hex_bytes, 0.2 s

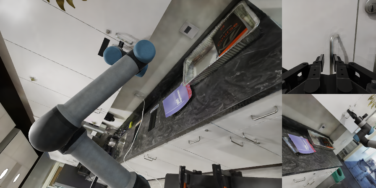R -194 -52 854, -13 -1 99, 99 0 13, 20. Camera 733, -40 21 89, 47 88 0

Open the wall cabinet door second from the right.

7FD7156EC751801800C2B
